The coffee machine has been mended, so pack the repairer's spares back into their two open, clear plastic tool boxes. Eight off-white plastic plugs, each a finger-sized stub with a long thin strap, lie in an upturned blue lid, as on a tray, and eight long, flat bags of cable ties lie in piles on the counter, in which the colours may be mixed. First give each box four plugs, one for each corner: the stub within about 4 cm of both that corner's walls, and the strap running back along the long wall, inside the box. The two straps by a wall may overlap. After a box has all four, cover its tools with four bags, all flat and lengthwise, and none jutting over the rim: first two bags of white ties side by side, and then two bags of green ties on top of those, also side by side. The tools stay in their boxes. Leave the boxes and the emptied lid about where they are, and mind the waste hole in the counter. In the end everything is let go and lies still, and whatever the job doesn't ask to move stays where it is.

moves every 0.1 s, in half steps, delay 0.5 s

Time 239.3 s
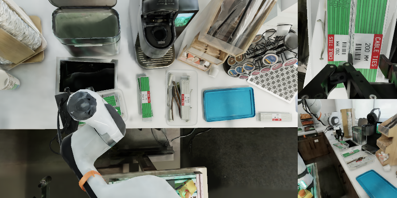C580 R472701255497600503475496597048e540581169

R506520501
R507518503
R507518503
R508520505
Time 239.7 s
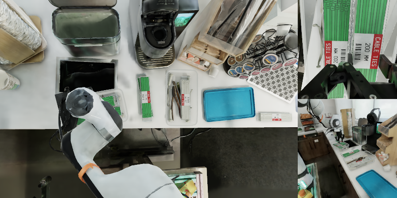C580 R471706256498600502475498597048e539583174

R507520503
R506514501
R504510499
R505506497
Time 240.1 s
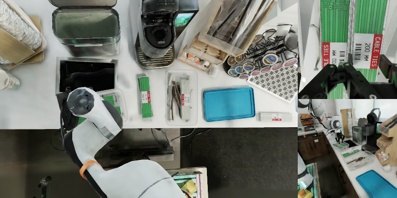C580 R471709256498600501475498597048e538584176

R505506497
R505506497
R505506497
R504504495
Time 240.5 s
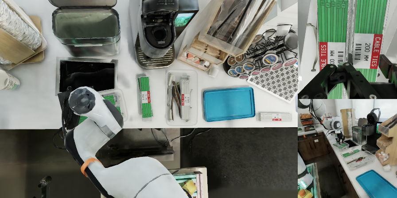C580 R472711257498600501476498597048e538585177

R502502496
R503502498
R503502498
R503502498
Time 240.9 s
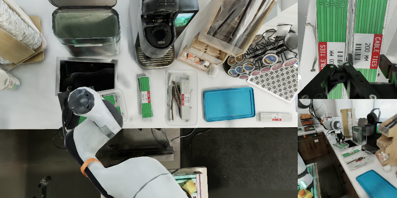C580 R472711257499600502476498597048e538585177

R502500496
hold
hold
hold
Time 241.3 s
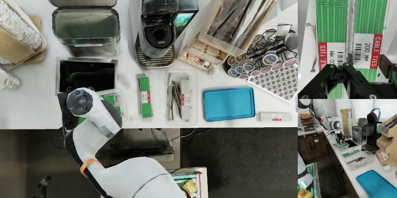C580 R472712257500600503476497597048e537585177

R501498497500500500514
hold
hold
R502498499500500500496
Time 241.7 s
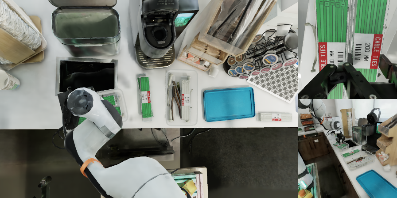C580 R472712257500600502476498597048e537585177

R501496502500500500490
R501496502500500500493
hold
hold
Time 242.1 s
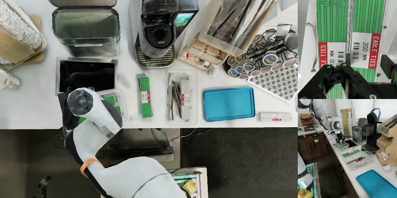C580 R472712256500600502476498597059e537585177

hold
hold
hold
hold
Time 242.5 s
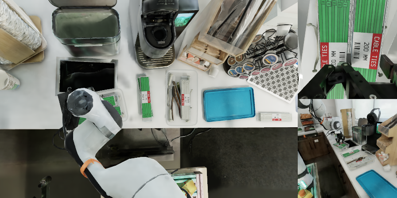C580 R472712256500600502476498597053e537585177

R514458500
R528420499
R554416496498500501509
R577428490498500501509
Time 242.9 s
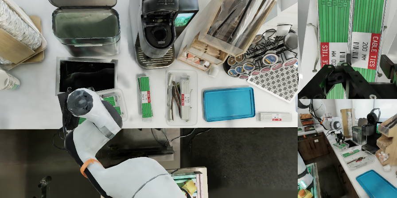C580 R472712256500600502476498597053e538585177

R587454484498500501507
R598482479
R602496477
R597502477496498501500
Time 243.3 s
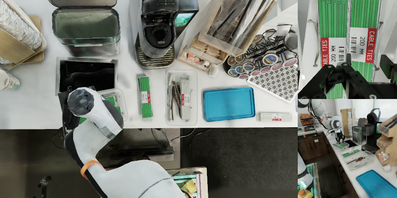C580 R474707257500600503477497597054e539583174

R595502481
R593502482498500501500
R589502483
R592502483
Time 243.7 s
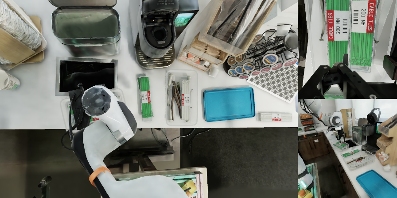C580 R486699258500600503479497598062e543579166

R593500485501498504500
R589500487
R589500487501500504500
R591502489
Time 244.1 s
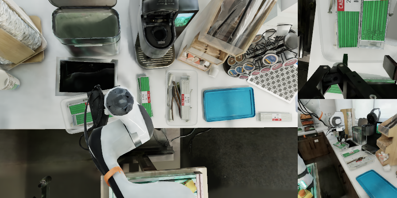C580 R501699256502600502480499598062e545577160

R586502489
R586502489502498503500
R589502490
R584502490503500505500
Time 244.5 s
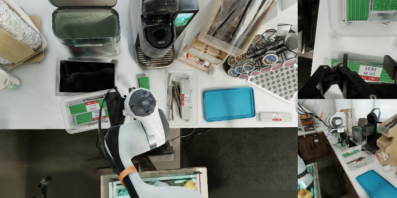C580 R515699255502600501481500598062e548576156

R587502491
R589504490
R586504492
R587504491502500503500
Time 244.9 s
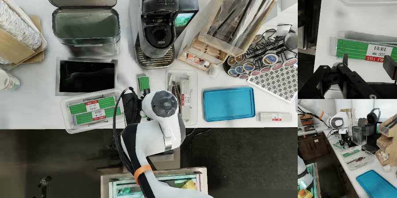C580 R529699254502600500482500598062e550575152

R588502493
R587502494
R589502494
R591504493503498501500
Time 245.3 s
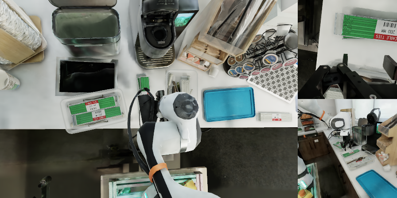C580 R545699253501600500484500599062e552575150

R588504493
R591504493
R594504494502498499500
R593504497
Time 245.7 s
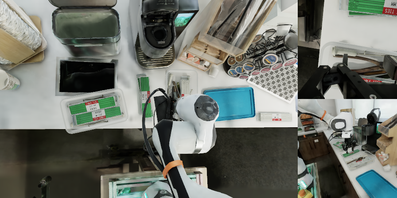C580 R557699252501600500485500599062e554574149

R594504498
R598504503502498499500
R597506506
R600508507
